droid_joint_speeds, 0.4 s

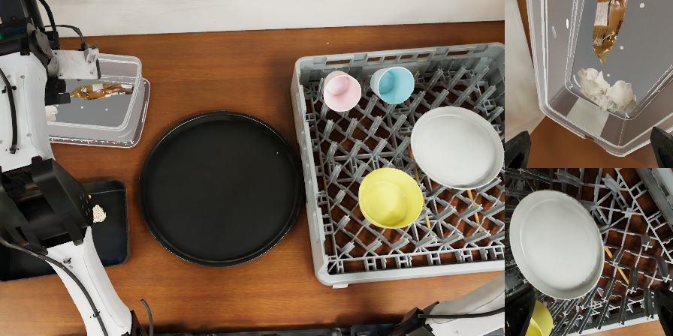R joints -48 114 113 -88 -22 -13, 305 -486 212, 29 24 -93, -50 -79 -36, 93. L joints 15 133 131 -60 -11 96, 532 426 176, 39 30 -87, -89 -11 -44, 93. Camera 32 28 894, 36 -1 -93, -4 -100 -1

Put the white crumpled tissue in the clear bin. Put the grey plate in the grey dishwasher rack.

[0.00, 0.00, 0.00, 0.00, 0.00, 0.00, 0.00, 0.00, 0.01, 0.02, -0.02, 0.00, 0.00, 0.00]
